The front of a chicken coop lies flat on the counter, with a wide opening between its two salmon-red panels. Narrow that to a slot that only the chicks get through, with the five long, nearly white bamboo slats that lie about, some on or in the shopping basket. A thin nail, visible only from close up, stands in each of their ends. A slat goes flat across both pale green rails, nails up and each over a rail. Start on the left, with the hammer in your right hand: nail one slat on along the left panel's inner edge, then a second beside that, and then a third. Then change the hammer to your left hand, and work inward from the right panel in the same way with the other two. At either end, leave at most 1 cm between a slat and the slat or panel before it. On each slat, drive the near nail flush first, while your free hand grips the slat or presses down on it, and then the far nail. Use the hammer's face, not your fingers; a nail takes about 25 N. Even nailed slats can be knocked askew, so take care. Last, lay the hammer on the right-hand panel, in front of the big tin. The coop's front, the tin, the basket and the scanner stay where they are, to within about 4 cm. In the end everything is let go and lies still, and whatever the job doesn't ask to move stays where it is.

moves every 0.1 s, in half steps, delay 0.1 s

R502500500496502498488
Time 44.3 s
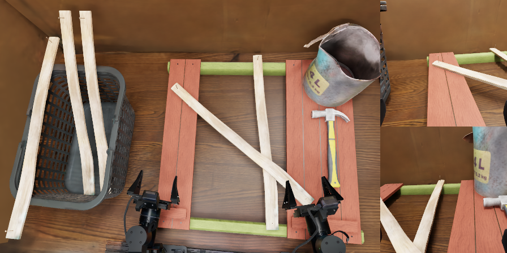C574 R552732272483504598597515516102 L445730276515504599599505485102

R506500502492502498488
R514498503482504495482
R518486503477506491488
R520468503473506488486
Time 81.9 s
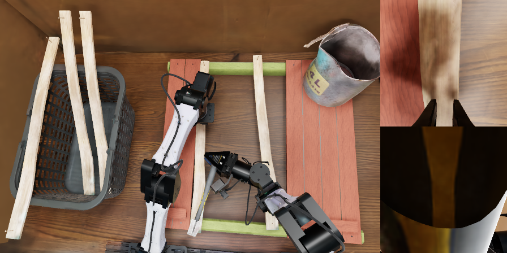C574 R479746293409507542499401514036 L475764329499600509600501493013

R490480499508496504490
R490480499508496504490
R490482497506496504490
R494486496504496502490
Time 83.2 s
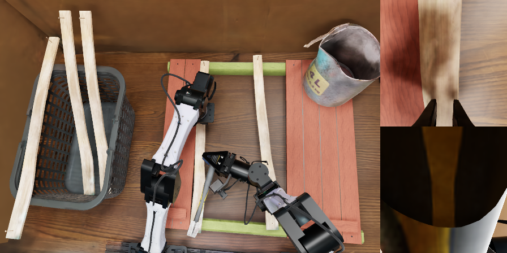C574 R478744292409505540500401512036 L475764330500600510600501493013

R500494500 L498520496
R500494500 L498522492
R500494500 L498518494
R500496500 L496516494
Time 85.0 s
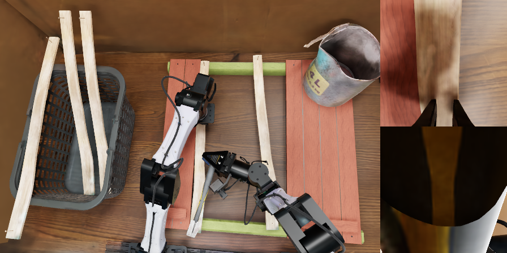C574 R478744292409506540502402520036 L475766330500599511600501493013

R502494504477502511490 L492522494
R502494506543500483490 L492522492
R502500504602498458490 L492522494
R502502504633496442490 L492522494
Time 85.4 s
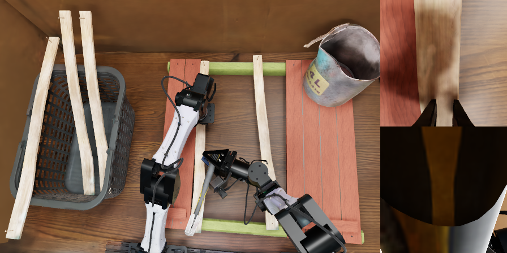C574 R478744292409506540502402518036 L475766330500599511600501493013

R502502504561498474490 L492522494
R502504504479502509490 L492522494
R506516506420506531490 L492522494
R506518506379506547490 L492522494
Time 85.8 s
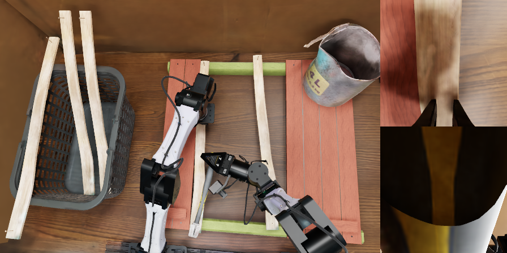C574 R477741292408504539498400505036 L475766330500599511600501493013

R506520506443504521490 L492522494
R506520506519502487490 L492522492
R506524506588500457490 L492522494
R506526506623500443490 L492522492
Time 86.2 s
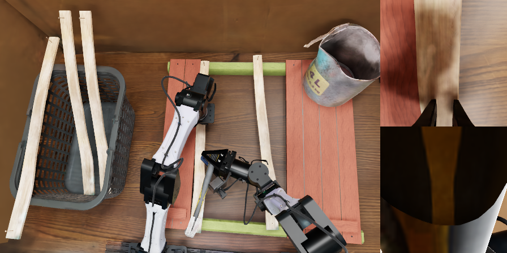C574 R477741292408503539503401515036 L475766330500599511600501493013

R506524506552502473490 L492522494
R506524506470504506490 L492522494
R506528506414506529490 L492522494
R506526506375506547490 L492522492
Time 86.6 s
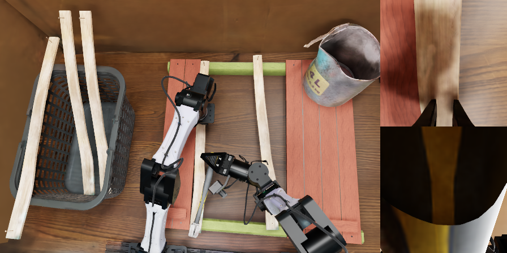C574 R477741292408503539498400504036 L475766330500599511600501493013

R506526506441504519490 L492522492
R508528506517502487490 L492522492
R508528508588502457490 L492522492
R508528508623500443490 L492522492
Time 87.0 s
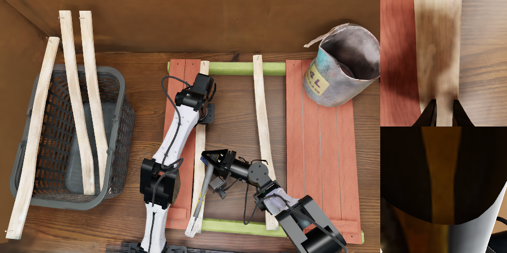C574 R477741292408503539503401515036 L475766330500599511600501493013

R508528506552502473490 L492522494
R508528506472504506490 L492522492
R508532508412506529490 L492522492
R508532508373506548490 L492522492
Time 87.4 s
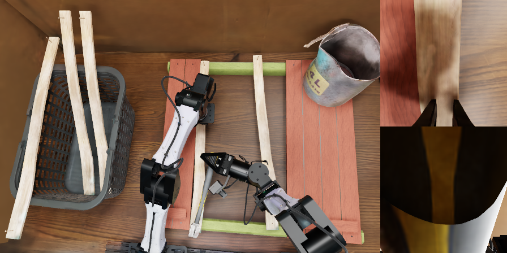C574 R477740292408502539499400503036 L475766330500599511600501493013

R508534508437506520490 L492522492
R508534508515504485490 L492522492
R508538508584502455490 L492522494
R508538508621502441490 L492522492
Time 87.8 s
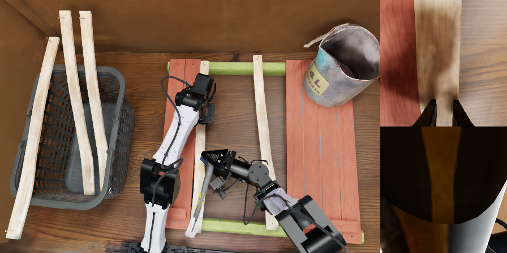C574 R477740292408502539504401514036 L475766330500599511600501493013

R508538508550502471490 L492522492
R508538506468504504490 L492522494
R508540508408506529490 L492522494
R508540508370506546490 L492522494
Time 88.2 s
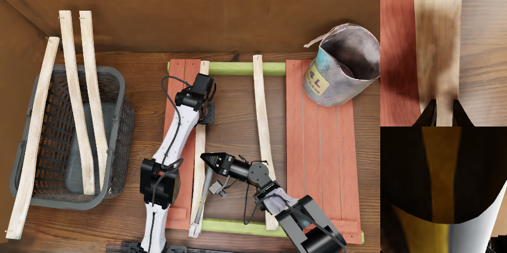C574 R477740292408502538499400502036 L475766330500599511600501493013

R508540508435506518490 L492522494
R508538508515504485490 L492522494
R508538508584502457490 L492522492
R508538508621502441490 L492522494
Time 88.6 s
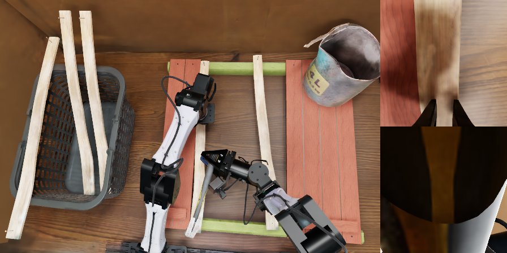C574 R477740292408502539504401514036 L475766330500599511600501493013

R508538508550504471490 L492522494
R508538508468504504490 L492522492
R508542508408506529490 L492522494
R508540508368506546490 L492522492
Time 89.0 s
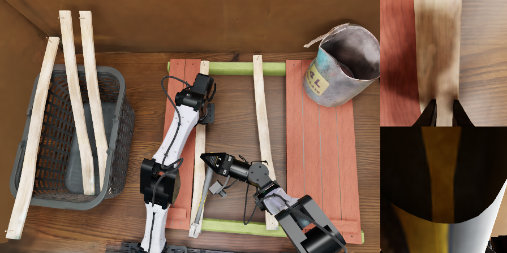C574 R477740292408502538499400502036 L475766330500599511600501493013

R508540508435506518490 L492522492
R508538508515504485490 L492522492
R508538508584502457490 L492522492
R508538508621502441490 L492522494
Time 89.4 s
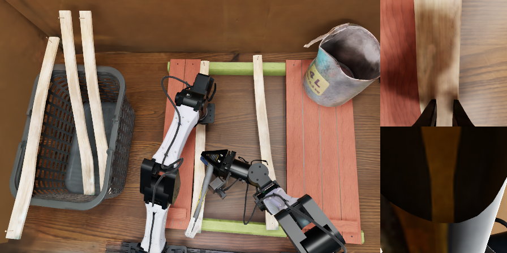C574 R477741292408502539504401514036 L475766330500599511600501493013

R508540508550504471490 L492522492
R508538506468504504490 L492522494
R510542507408506529490 L492522492
R508542508368506546490 L492522492
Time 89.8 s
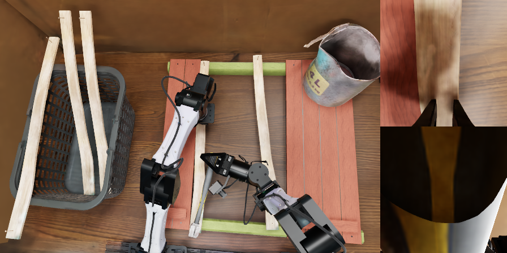C574 R477741292408502538499400502036 L475766330500599511600501493013

R508542508435506518490 L492522492
R508538508515504485490 L492522492
R510538507584502457490 L492522492
R510538507621502441490 L492522492
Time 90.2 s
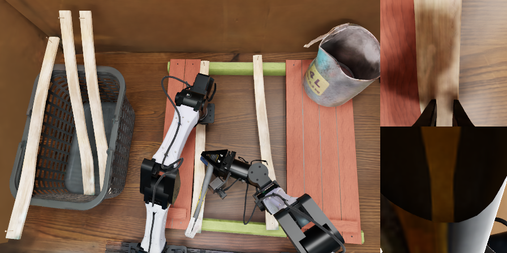C574 R477741292408502539504401514036 L475766330500599511600501493013

R510538507550504471490 L492522492
R508538506470504504490 L494522492
R510542507408506529490 L494522492
R510542507368506546490 L492522492
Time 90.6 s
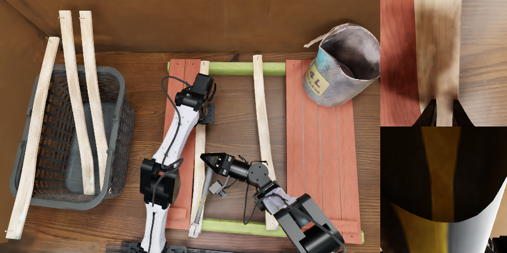C574 R477741292408502538499400502036 L475766330500599511600501493013

R510540507435506518490 L492522492
R508538506515504485490 L492522492
R508538506584502457490 L492522492
R510540507621502441490 L492522492
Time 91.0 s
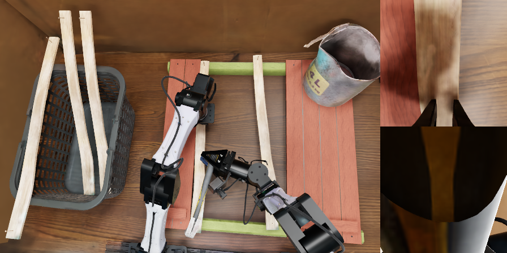C574 R477741292408502539504401514036 L475766330500599511600501493013

R510540507550504471490 L492522492
R510540505468504504490 L492522492
R510544507408506529490 L492522492
R510542507368506546490 L492522492
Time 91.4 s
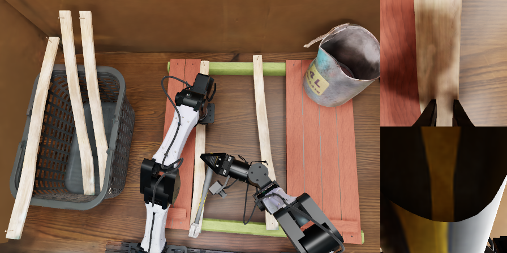C574 R477741292408502538499400502036 L475766330500599511600501493013

R510540507435506518490 L492522492
R510538505515504485490 L492522494
R510538505584502455490 L492522492
R510538505621502441490 L492522494
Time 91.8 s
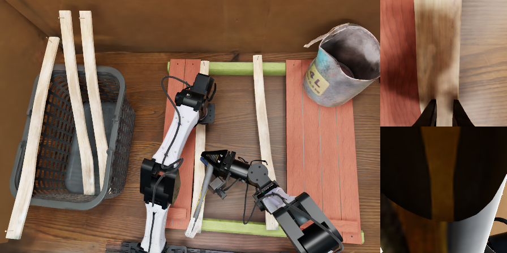C574 R477742292408502538504401514036 L475766330500599511600501493013

R510538507550504471490 L492522492
R510538505468506504490 L492522494
R510540507453506511490 L492522492
R510540507458506508490 L492522492
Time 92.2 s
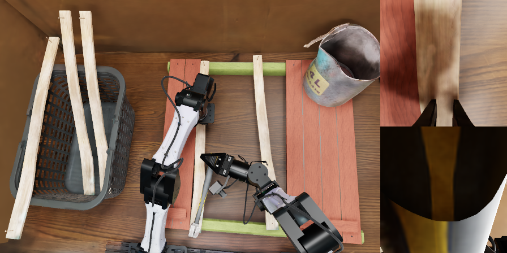C574 R477742292408502538498400499036 L475766330500599511600501493013

R510540505472504502490 L494522492
R510540505482504499490 L492522492
R510540505486504497490 L492522492
R510540505486504497490 L492522492
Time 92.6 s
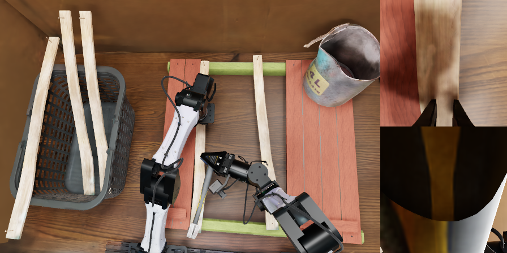C574 R477743292408502538501400507036 L475766330500599511600501493013

R508532504490504497490 L492522492
R508522502494504496490 L492522492
R508514502 L492522492
R506512500 L492522492
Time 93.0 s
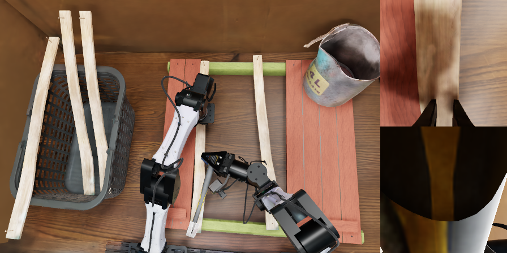C574 R477745293408504540500400510036 L475766330500599511600501493013

R506510498 L492522492
R504508498 L492522492
R504506500 L492522492
L492522492
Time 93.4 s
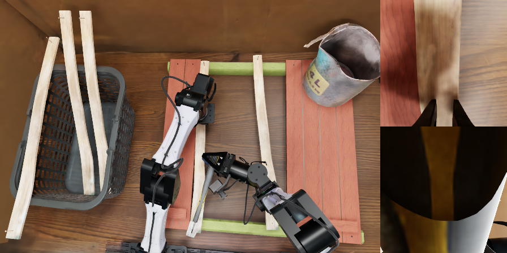C574 R478746292409505540499401511036 L475766330500599511600501493013

L492522494
L492522492
L494522494
R502500502488498505490 L492522492
R504500504477500509490 L492522494
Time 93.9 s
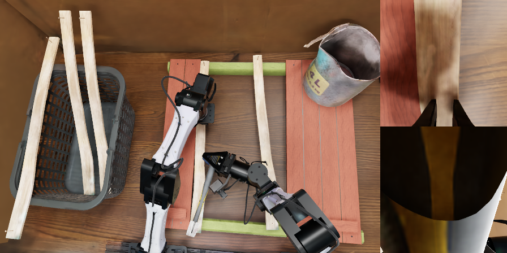C574 R478747293409506541499401512036 L475766330500599511600501493013

R502500502447500525490 L492522492
R500496500420500537490 L492522494
R498494498477498511490 L494522492
R496490498545494483490 L494522492
